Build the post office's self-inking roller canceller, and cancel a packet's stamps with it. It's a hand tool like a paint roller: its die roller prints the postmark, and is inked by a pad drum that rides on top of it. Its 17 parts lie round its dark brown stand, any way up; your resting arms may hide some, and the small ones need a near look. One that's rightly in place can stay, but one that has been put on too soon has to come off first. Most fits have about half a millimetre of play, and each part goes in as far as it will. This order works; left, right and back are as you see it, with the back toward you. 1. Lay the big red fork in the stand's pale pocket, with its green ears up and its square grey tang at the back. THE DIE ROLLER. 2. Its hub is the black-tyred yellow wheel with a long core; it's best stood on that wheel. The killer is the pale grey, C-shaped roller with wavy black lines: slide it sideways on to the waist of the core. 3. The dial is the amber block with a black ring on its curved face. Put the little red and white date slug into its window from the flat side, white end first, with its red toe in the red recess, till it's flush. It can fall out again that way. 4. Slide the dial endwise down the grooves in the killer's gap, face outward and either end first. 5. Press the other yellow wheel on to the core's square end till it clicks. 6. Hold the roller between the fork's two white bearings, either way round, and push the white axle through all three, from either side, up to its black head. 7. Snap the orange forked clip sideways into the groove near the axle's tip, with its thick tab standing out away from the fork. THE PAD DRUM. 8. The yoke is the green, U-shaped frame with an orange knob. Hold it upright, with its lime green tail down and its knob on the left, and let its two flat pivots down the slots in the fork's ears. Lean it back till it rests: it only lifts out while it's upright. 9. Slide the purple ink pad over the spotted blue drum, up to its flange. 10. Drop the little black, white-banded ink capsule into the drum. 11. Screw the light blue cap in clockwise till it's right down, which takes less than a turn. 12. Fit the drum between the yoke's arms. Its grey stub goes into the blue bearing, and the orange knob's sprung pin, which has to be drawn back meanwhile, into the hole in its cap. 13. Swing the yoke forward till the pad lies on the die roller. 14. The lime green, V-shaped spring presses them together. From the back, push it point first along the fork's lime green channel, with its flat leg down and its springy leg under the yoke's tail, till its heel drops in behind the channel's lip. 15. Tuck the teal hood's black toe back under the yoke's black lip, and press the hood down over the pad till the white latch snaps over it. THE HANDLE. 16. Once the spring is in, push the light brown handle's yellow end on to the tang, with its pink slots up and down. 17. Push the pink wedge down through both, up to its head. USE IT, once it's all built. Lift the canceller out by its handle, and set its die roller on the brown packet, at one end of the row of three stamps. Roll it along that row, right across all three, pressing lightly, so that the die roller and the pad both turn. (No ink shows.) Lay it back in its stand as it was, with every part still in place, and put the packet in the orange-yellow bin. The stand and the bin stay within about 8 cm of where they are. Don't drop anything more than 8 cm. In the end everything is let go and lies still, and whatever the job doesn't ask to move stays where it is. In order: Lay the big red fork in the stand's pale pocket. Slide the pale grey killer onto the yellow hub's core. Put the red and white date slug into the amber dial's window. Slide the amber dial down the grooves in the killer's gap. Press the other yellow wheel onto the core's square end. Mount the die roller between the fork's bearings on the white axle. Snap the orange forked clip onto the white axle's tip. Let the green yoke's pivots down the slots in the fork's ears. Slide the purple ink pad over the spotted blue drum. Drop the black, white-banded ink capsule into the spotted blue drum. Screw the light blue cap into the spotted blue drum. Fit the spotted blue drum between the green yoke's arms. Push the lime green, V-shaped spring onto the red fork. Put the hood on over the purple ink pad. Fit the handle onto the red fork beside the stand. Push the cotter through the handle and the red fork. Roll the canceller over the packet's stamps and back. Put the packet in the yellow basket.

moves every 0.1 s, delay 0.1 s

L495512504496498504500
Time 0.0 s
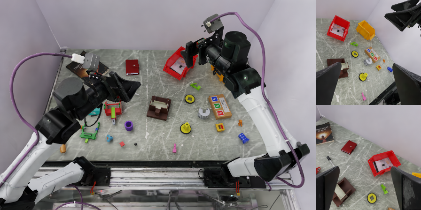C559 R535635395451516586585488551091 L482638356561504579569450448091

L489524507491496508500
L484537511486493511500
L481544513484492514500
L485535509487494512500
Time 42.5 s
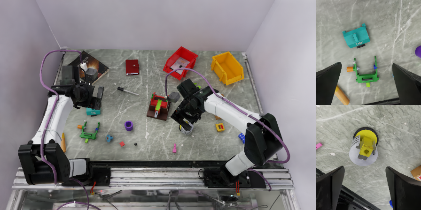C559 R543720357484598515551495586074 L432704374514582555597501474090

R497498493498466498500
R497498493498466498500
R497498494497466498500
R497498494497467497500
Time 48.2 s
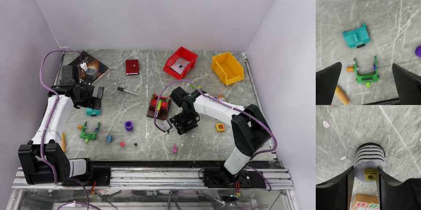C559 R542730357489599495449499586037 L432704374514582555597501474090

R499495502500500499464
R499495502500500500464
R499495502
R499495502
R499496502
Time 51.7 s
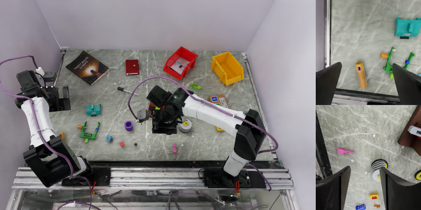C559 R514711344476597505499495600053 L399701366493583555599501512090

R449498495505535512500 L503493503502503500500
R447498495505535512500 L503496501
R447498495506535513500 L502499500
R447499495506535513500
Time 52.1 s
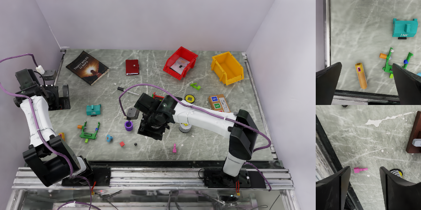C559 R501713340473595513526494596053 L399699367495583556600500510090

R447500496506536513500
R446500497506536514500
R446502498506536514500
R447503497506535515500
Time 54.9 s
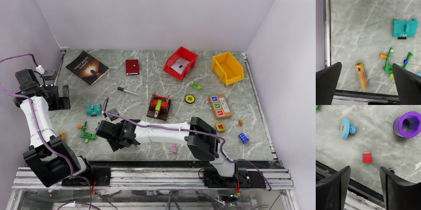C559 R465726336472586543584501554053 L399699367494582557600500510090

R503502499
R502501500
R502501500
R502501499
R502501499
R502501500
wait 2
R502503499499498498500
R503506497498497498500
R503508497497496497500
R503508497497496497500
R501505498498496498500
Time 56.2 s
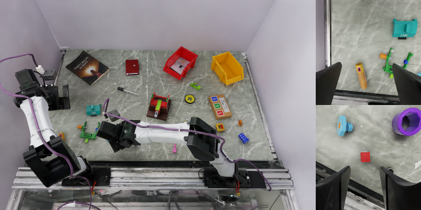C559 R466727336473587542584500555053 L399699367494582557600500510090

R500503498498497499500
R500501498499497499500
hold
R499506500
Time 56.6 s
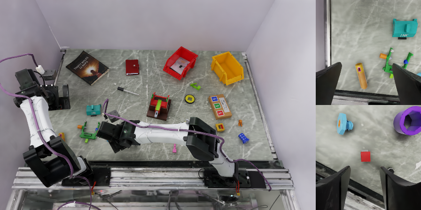C559 R466728335473587541583499556053 L399699367494582557600500510090

R498510502
R498513503
R496513503
R495510504
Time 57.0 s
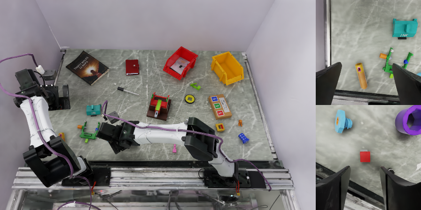C559 R467731335475588540582497557053 L399699367494582557600500510090

R493508505
R493507506500500503500
R493508506500500503500
R494506506
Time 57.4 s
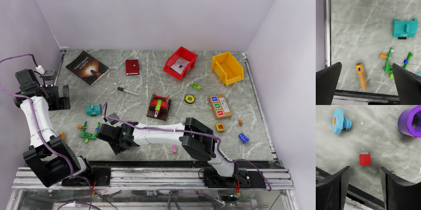C559 R467734335475588540582498557053 L399699367494582557600500510090

R495503505
R495500504
R495499503
R495499503
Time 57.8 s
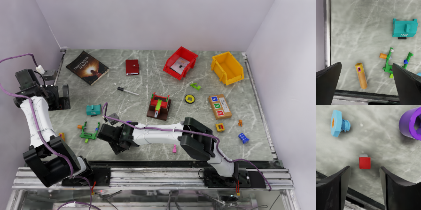C559 R466735336475588539582498557053 L399699367494582557600500510090

R496499503
R496499503
R498499502
R499500501
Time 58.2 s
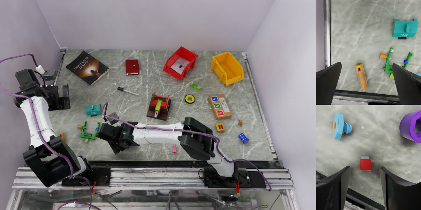C559 R465734337473588540582499557053 L399699367494582557600500510090

hold
hold
R500500500500500500460
R500499500500500500460
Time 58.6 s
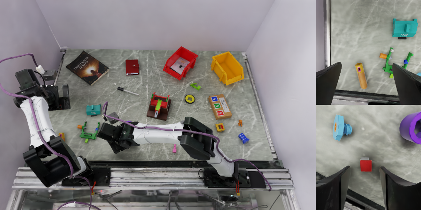C559 R465735337473588540582500557043 L399699367494582557600500510090

R500499500500500500460
R500500500500500500483
R500499500500500500484
R500500500500500500484
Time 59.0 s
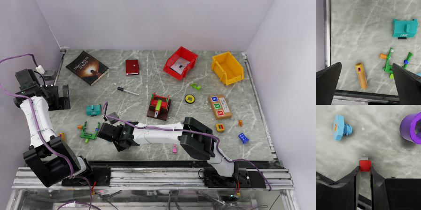C559 R465735337473588540582500557017 L399699367494582557600500510090

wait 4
R500490500
R501480500
R510471502500501500490
R518461504500502500490
R529458507501504501490
R539455509501505503490
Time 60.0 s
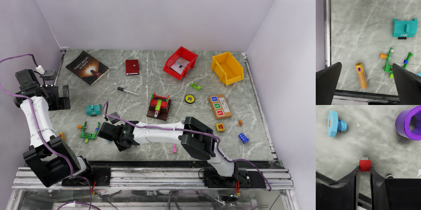C559 R469732337476589539583497556017 L399699367494582557600500510090

R546458510502506503490
R534468507501504502490
R532474508501504502490
R534480507501504501490
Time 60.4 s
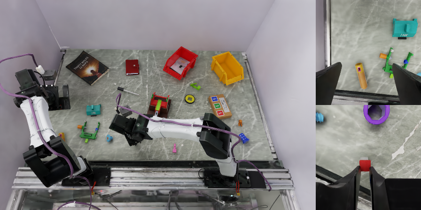C559 R480724340476588541585499552017 L399699367494582557600500510090

R545483507501505501490
R534479508502504503490
R532475509503504504490
R532477509503504504490
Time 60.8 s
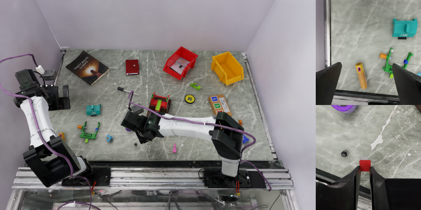C559 R493722342481589541588497548017 L399699367494582557600500510090

R541482509502504503490
R534484508502504503490
R532483509502504503490
R532484509502503503490
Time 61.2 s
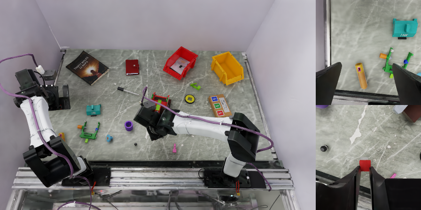C559 R505720345483589543590497543017 L399699367494582557600500510090

R540487509502504502490
R534487508502503502490
R533486508502503503490
R534488507502502503490
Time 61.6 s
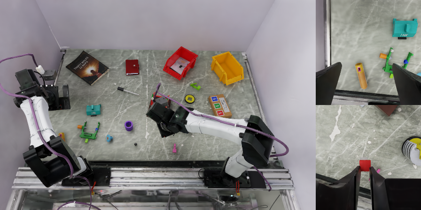C559 R516718347485588544592497539017 L399699367494582557600500510090

R542492507501503502490
R534491507502503502490
R532490507502502502490
R533492506502502501490
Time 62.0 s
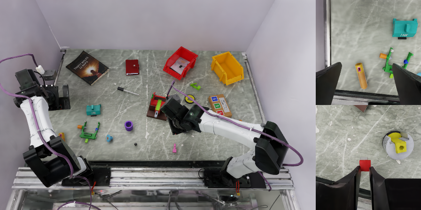C559 R528717350486588546594497534017 L399699367494582557600500510090

R541495506501503500490
R534494506
R534494505501502501490
R536496504501501500490
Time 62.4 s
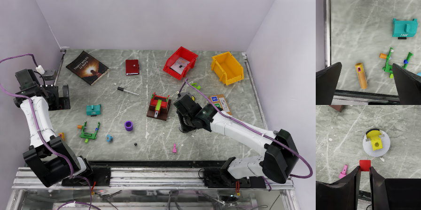C559 R540716352489587547596497529017 L399699367494582557600500510090

R543498504500501500490
R535497504
R533497504501500500490
R533499504500500500490
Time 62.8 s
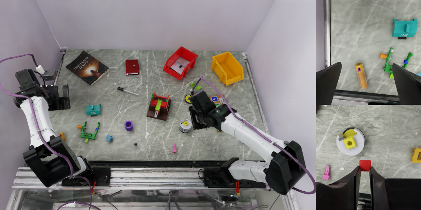C559 R552716355491587548597497524017 L399699367494582557600500510090

R540501505500501499490
R533499504
R531500504501499500490
R531502504501498500490
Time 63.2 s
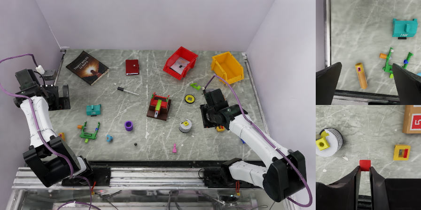C559 R564717357495588548598495519017 L399699367494582557600500510090

R538504506501500501490
R529502507
R525502509503498501490
R521502510504497501490
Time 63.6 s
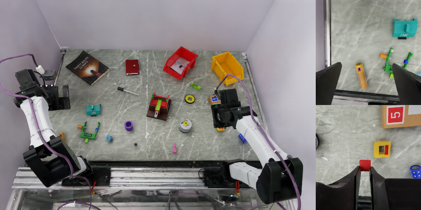C559 R577719357498589546599495514017 L399699367494582557600500510090

R522504510504498501490
R519508509503499501490
R512510508503497501490
R506511508503496501490
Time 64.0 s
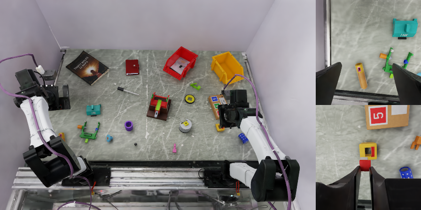C559 R584722358499588547599495512017 L399699367494582557600500510090

R504508507503497501490
R501505508504497501490
R499504508504498501490
R498506506503498501490
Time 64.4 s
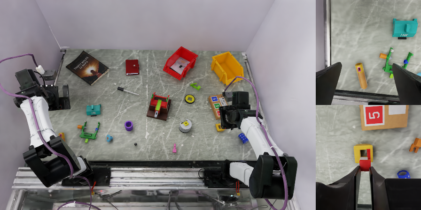C559 R586725359498588547599495513017 L399699367494582557600500510090

R498507505502499502490
R498508505
R498505506503499502490
R497502505503499501490
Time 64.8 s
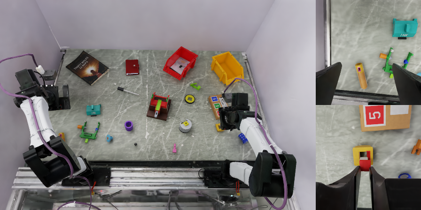C559 R586728359498588547599495513017 L399699367494582557600500510090

R497499506503499501490
R497497506503499501490
R498498505
R498498504
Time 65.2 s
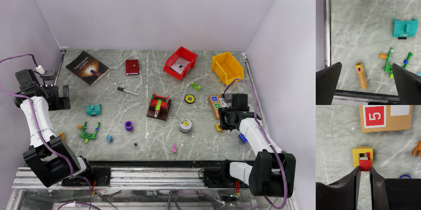C559 R586728359498588548599495514017 L399699367494582557600500510090

R498498503
R498499502
R498499501
hold
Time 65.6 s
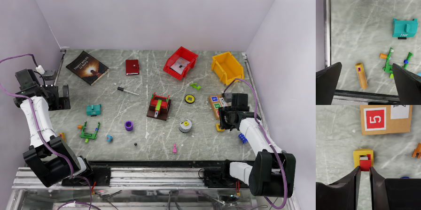C559 R586728360497587549599496514017 L399699367494582557600500510090

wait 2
R500501499499499501490
R499503499499498502490
R499503499499498501490
R500503499
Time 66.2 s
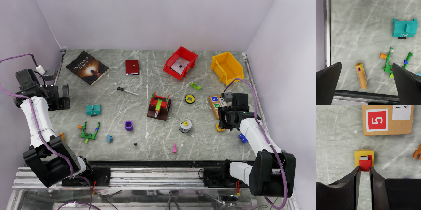C559 R585728360495587549599497516018 L399699367494582557600500510090

R500503500
R500502500
R500502500
hold
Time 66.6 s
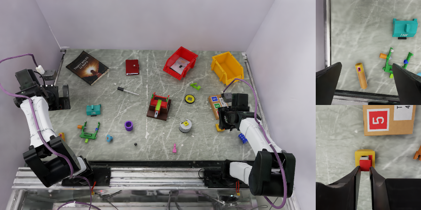C559 R585728360495587549599497516018 L399699367494582557600500510090

hold
hold
hold
hold
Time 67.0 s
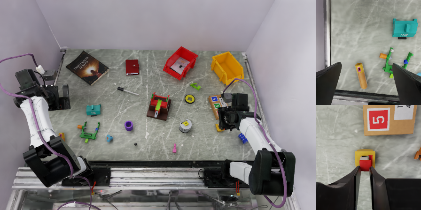C559 R585729360495587548599497516018 L399699367494582557600500510090

hold
R501503500
R501506500
R501507500
R501508500
R501507501
R501506501
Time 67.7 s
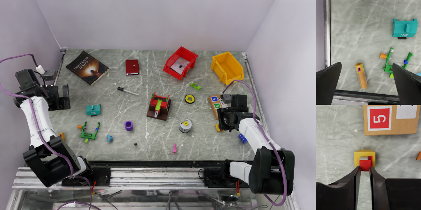C559 R585731360495588548599497517018 L399699367494582557600500510090

R501504501
R501501502
R501500502
hold
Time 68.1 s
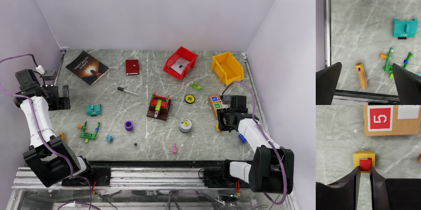C559 R585732360495588548599497517018 L399699367494582557600500510090

hold
hold
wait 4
R500500499499500500514
R500500499499500500510
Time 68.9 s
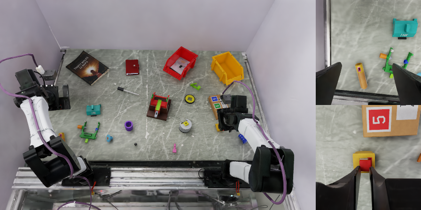C559 R585732360495587548599497516018 L399699367494582557600500510090

R500500499500500500509
hold
hold
hold
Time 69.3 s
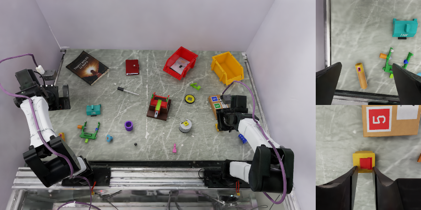C559 R585732360495588548599497516027 L399699367494582557600500510090

R501491497
R501482494
R500477496494500499500
R499473501488500498500
R498476509482500497500
R497486508476501496500
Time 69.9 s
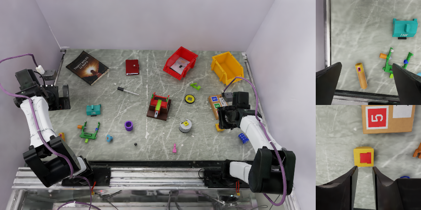C559 R586725362494590543599498516027 L399699367494582557600500510090

R496495502472501495540
R497497500471502494540
R498497500471503493533
R499496500471504492505
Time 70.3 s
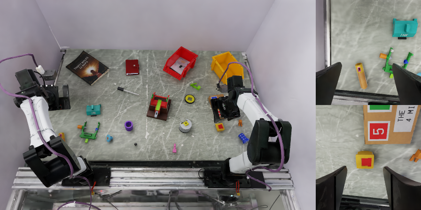C559 R584725367496598519598500519068 L399699367494582557600500510090

R499498498471504492500
R499499495472504492500
R500498491478503493500
R500498487484503494500
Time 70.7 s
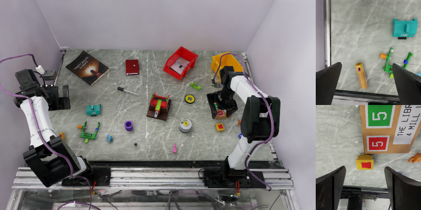C559 R584727371500600496599501517070 L399699367494582557600500510090

R501498484489502495500
R501499487492502496500
R501503490493501496500
R501505490494501496500
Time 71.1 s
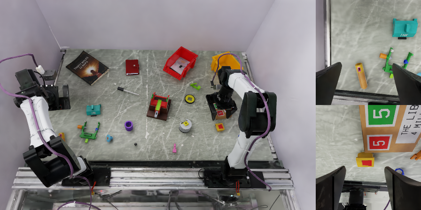C559 R584728369501600490599501516070 L399699367494582557600500510090

R501503491494501496500
R501501491495501496500
R501501492495501496500
R501501492495501496500
R500501492495501496500
R500500492496501496500
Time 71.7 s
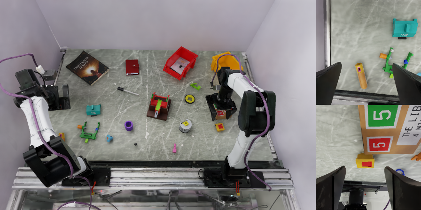C559 R584729369501599489599501516070 L399699367494582557600500510090

R500499492496501497500
R500498493497501498500
R501498494497501499500
R501499497
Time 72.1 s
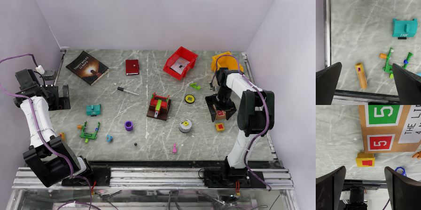C559 R584729367504599486599499516070 L399699367494582557600500510090

hold
hold
R500499502
R500499502
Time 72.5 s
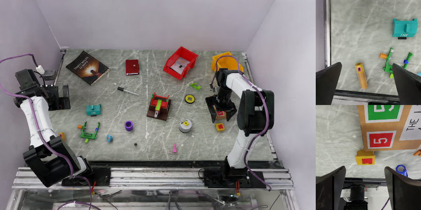C559 R584729366504599484599499515070 L399699367494582557600500510090

R500499502
R500499502
R500499502
R500499502
R500499502
R500499502
R500506500
R500511498
R500512497
R501515495
R501515494
R501515495
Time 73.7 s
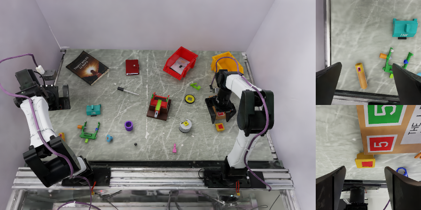C559 R584731366504599485599498515070 L399699367494582557600500510090

R501513495
R501512496
R501513495
R502514494
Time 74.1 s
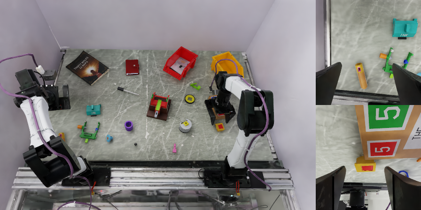C559 R584734365504599485599498515070 L399699367494582557600500510090

R502513494
R501509496
R501507497
R501506497
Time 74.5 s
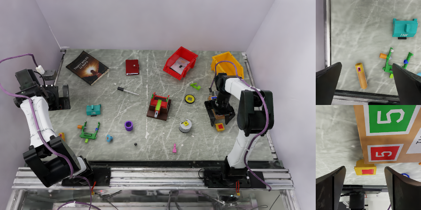C559 R584735365504599486599498515070 L399699367494582557600500510090

R501506496
R501506495
R501505495
R501503497
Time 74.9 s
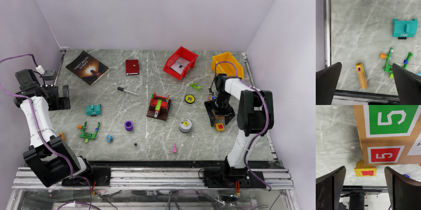C559 R584736364504599485599498515070 L399699367494582557600500510090

hold
hold
R500500500501499500460
R500500500500499500460
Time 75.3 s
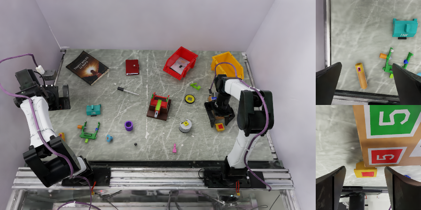C559 R584737364504599485599498515060 L399699367494582557600500510090

R500500499500500500460
R500499500500500500464
R500499500500500500464
R500499500500500500464
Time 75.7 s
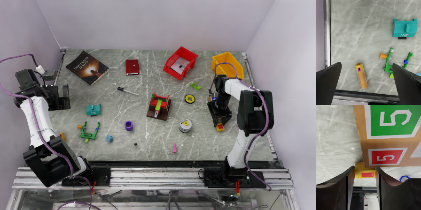C559 R584737364504599485599498516037 L399699367494582557600500510090

R500493500
R500487500
R500481500
R500475501
R499468505503500501490
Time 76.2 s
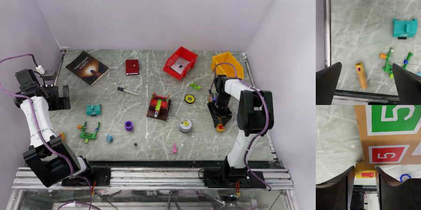C559 R584736363504598483599499516037 L399699367494582557600500510090

R498462507505500501490
R495457513508499501490
R493455519511499502490
R487461529515498503490
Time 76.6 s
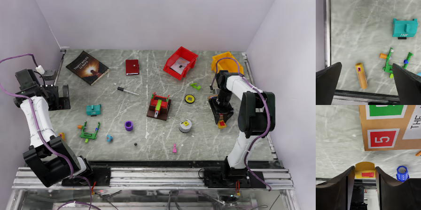C559 R584727366504599488599498516037 L399699367494582557600500510090

R483467535518497504490
R482475530516497504490
R478481536519496505490
R475483544523497506490
